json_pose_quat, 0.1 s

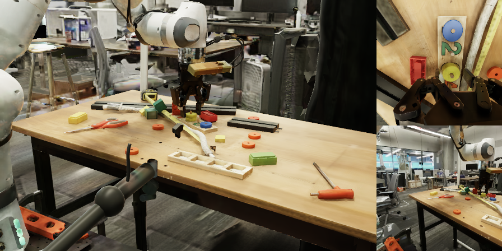R 699 -25 36, 0 0 -100, -93 36 0, 51. Camera -446 -809 437, 78 54 -30, 57 -82 0
{"arm": {"position": [0.699, -0.025, 0.036], "rotation": [0.002, -0.564, 0.826, -0.001], "gripper": 0.051}}

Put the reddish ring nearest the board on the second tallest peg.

{"arm": {"position": [0.696, -0.025, 0.042], "rotation": [-0.001, -0.563, 0.826, 0.001], "gripper": 0.050}}
